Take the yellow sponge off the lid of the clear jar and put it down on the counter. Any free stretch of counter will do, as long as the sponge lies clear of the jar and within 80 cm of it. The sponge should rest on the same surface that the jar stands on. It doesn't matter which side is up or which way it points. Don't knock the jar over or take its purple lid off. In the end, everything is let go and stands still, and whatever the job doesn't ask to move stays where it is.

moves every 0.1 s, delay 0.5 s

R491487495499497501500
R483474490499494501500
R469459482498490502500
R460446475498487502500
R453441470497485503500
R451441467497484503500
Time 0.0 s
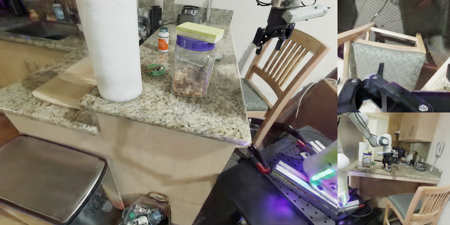C541 R604560415514599508405516475087e636453306

R450446466497484503500
R449451466496484503500
R453459469496485503500
R457466472496487502500
R461470475496488502500
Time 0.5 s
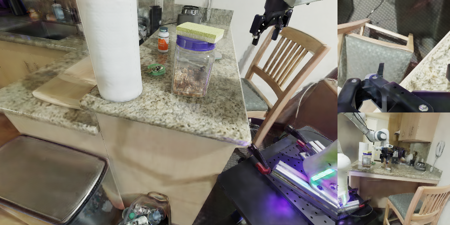C541 R591548409512599508408514463087e638453302

R474479482496491501500
R473481483496491501500
R470481482496491502500
R463480479496490502500
R471483484496492501500
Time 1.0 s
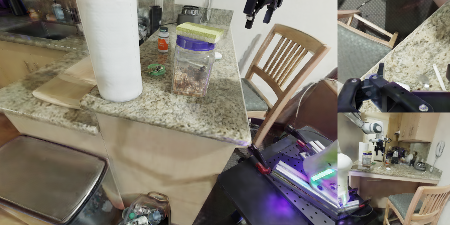C541 R573532398508599508416511447087e640454298

R469484483496492501500
R467485482496491501500
R461483479496490501500
R470486484496492500500
R468487483496491500500
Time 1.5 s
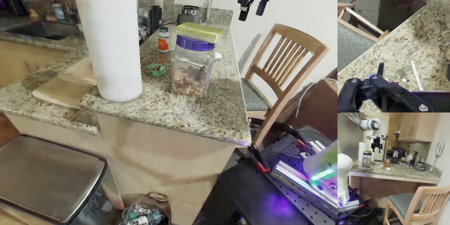C541 R562526391505600507422508439087e640454298

R465488482496491501500
R459487478496490501500
R469489483496492501500
R467491482496492501500
R465492481496491501500
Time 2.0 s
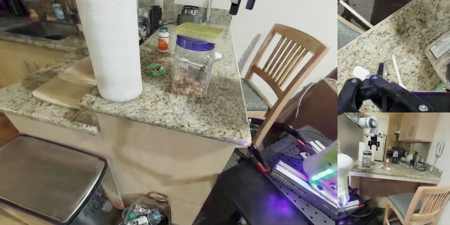C541 R551522384503600506428507431087e638453301

R462492479496491501500
R468493482496492500500
R472495485496493500500
R476496487496494500500
R478497488496494500500
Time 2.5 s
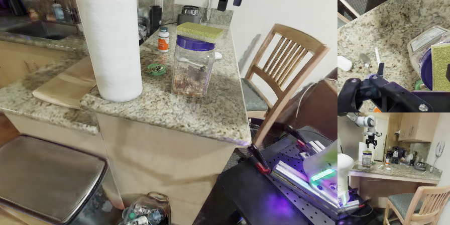C541 R539519377501600505434504425087e635453304

R480496489496495500500
R482496490497495500500
R485496491497496500500
R487496492497496500500
R488496493497497500500
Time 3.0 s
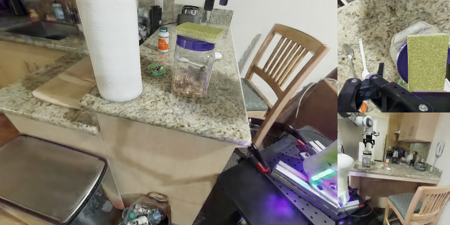C541 R528519371499600504441503419087e631453307

R488496493497497500500
R488496493497497500500
R491496494497497500500
R493496495497498500500
R496495496497498500500
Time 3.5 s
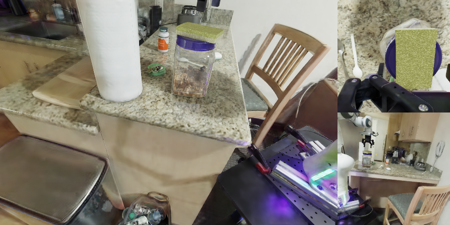C541 R523519368499600503444502417087e628453309

R497495497
R497495497
R498495497
R498496498
R498497499
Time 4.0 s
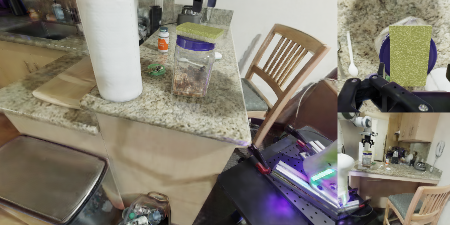C541 R521520367499600502446501416087e627453310

hold
hold
hold
hold
hold
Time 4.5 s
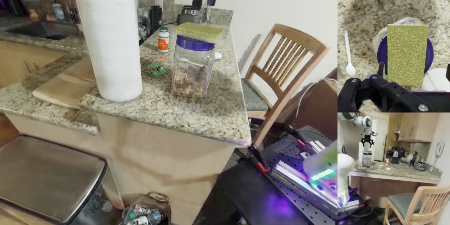C541 R520519367499600500447500415087e626453311

hold
R503508504
R504516508
R504525508
R504532508502500501500
R501536507
R500537505503500502500
R501530504503500502500
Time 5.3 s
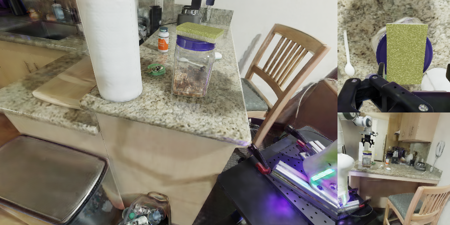C541 R520519367499600499447499415087e626453312

R500522504503500502500
R499514503503500502460
R499508503503500503460
R498505503503500503460
R499505503503500503460
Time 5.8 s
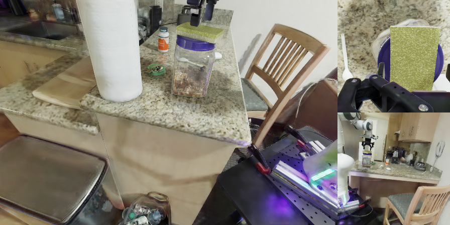C541 R521529368501600498447499415087e625453312

R499505503503500502460
R499505502503500502460
R500504502503500502460
R501504501502500501460
R502503500
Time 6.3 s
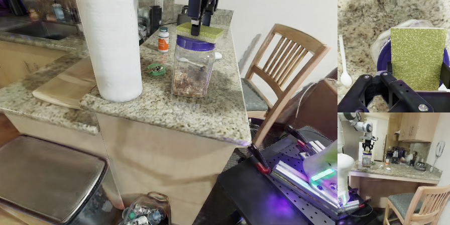C541 R521532368501600498447499415063e625453312

R502503500
R502503500
R502503500
R502483500
R502463500
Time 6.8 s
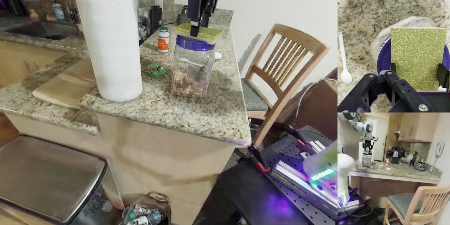C541 R520532369499600500447499415058e625453312

R502463500
R502466500
R503476501
R503483501
R503488502
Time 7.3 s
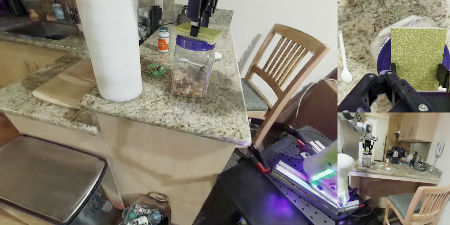C541 R520532369498600501447499415058e626453311

R502493502
R500497502
hold
R498502501
R498503500
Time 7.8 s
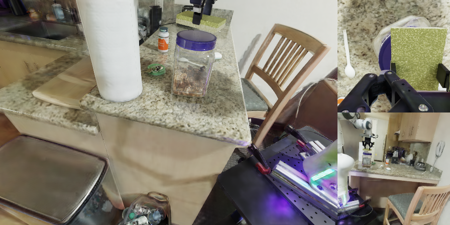C541 R520524368498600501447500415058e627453311

R498502500
hold
hold
hold
hold
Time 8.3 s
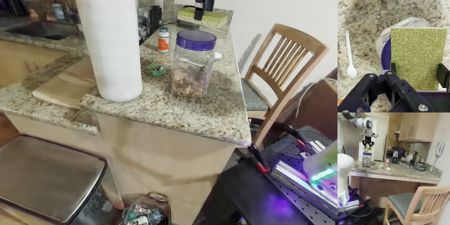C541 R521523369499600501447500415058e626453311

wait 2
R502500514
R503499529
R503499532
R503499540
R502499544
R502498547
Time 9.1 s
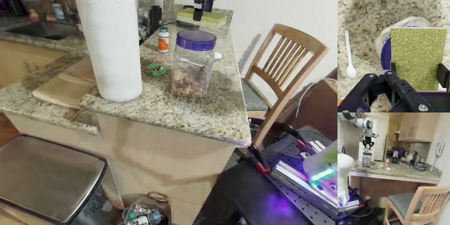C541 R521523369499600500447500415058e626453312

R501499538
R501499538
R501499540
R502498545
R501498537
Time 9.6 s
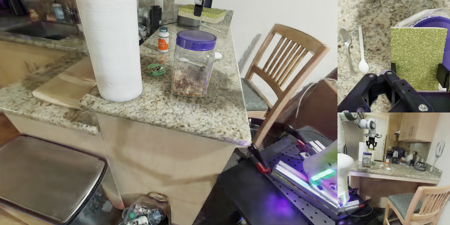C541 R523522384499600502446501416058e623453317

R501499539
R501499541
R501499546
R501499538
R500501540
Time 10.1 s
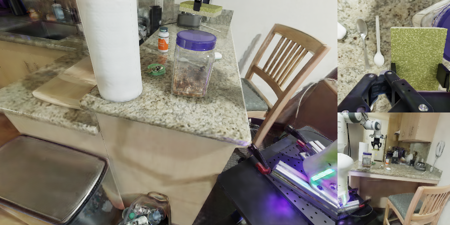C541 R524522397499600501446501416058e619455323

R500501542
R501501546
R500501538500498501490
R500503540
R500504542
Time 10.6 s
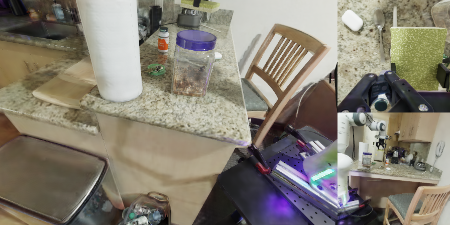C541 R526522413499600501446500416058e615458333

R500505546
R499504538
R499509540
R499512541
R499515545
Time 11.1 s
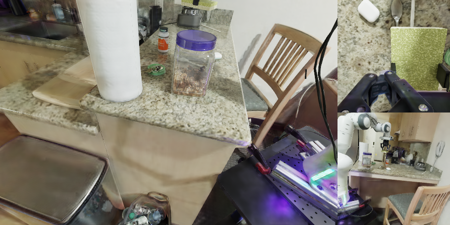C541 R527523427499600501446501416058e611461340

R498512537
R498519534
R497525532
R498531533
R497526527
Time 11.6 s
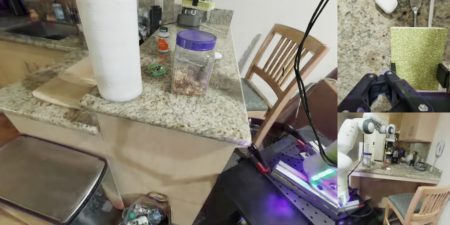C541 R528526441499600501446500416058e607467350

R496531524
R494535521502498502490
R494540519502498502490
R495534515502498502490
R497538512502498501490
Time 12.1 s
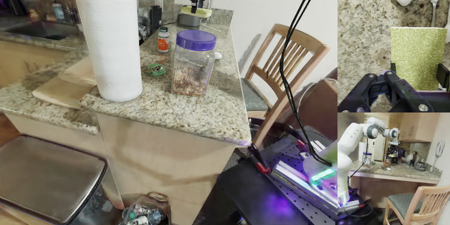C541 R530535452500600500446500416058e603475359

R497540509503499501490
R498543507503499501490
R498537505503499502490
R499534504502499502490
R500529503502499502490
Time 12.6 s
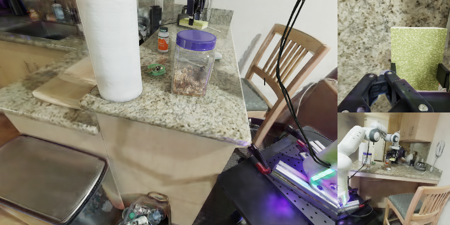C541 R529548458500600498447498415058e601480364

R500525503503499501490
R500522502503499501490
R499519502503499501490
R499516502503499502490
R499514502503499502490
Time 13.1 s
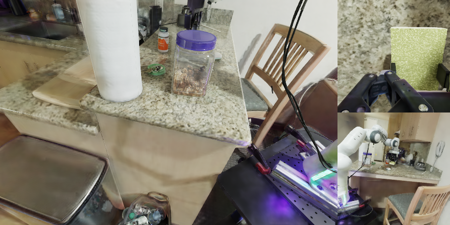C541 R529562459500600498447498415058e601482365

R500512503
R500512503
R500512503
R500510503
R499508503
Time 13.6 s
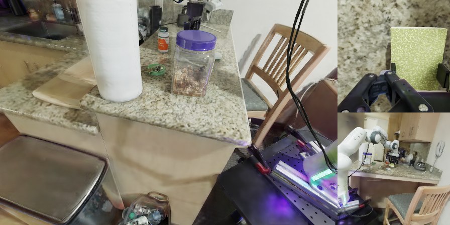C541 R529569459500600499447499415058e601483366

R499505503
R499503503
R499503503
R500503503
R501502501
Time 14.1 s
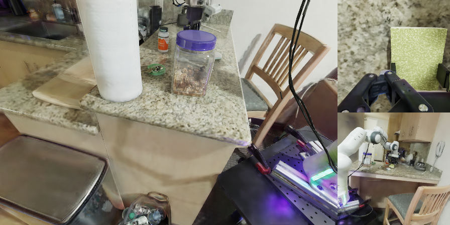C541 R529573459499600499447499415058e601483366

hold
R501498498
R501497497
R501496497
R501496497
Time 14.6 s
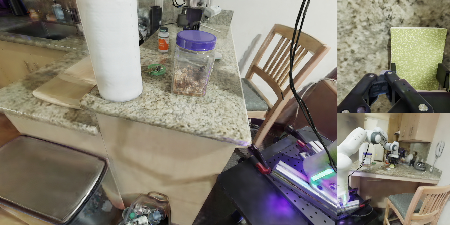C541 R528574460498600500447499415058e601483366

R500498498
hold
hold
hold
hold
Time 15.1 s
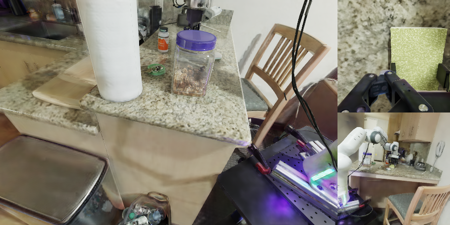C541 R529574460498600501448500415058e601483366

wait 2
R498500501499500500530
R498499501499500500530
R498499501499500500530
R498498501499500500523
R498495501499500500514
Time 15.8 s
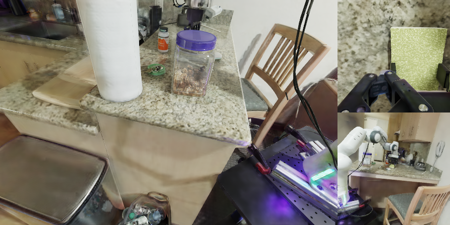C541 R529573460499600501448500415058e601482365

R498492501499500500506
R499477501
R499462500
R500445498
R501434497
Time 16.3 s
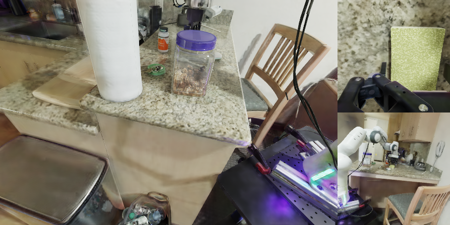C541 R529573460499600501448500415085e601482365

R501449496
R501470497
R501490497
R501501497497500499500
R500503498497500499500
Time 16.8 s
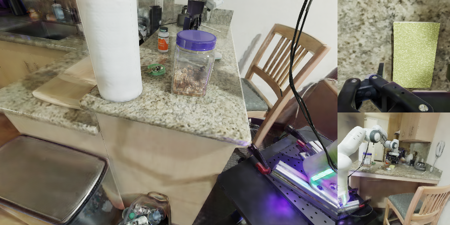C541 R529564461498600503448501415088e601481365

R500503498497500499500
R499502499
hold
R498500502
R498499502
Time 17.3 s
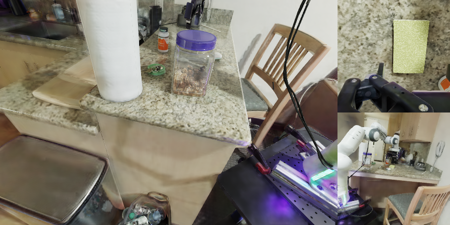C541 R529553461498600503448501415088e602479363

hold
hold
hold
hold
hold
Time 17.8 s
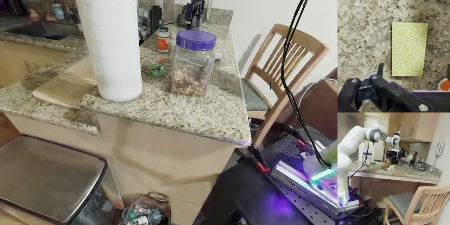C541 R529554460499600501448500415088e601480364

hold
hold
hold
hold
hold
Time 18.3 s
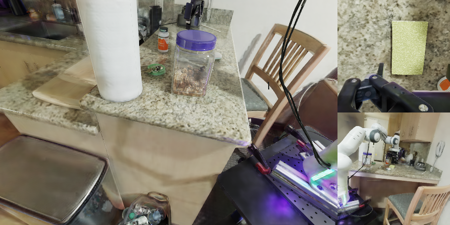C541 R528553460498600501448500415088e601481364

hold
hold
hold
hold
hold
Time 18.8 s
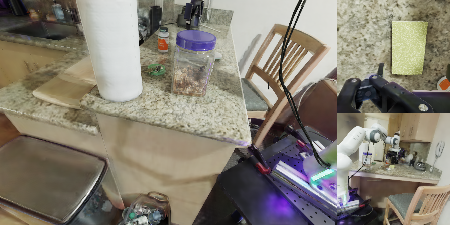C541 R528553460498600501448500415088e601481364

hold
hold
hold
hold
hold
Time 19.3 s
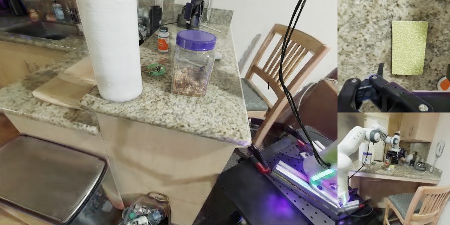C541 R529553461498600501448500415088e601481364

done
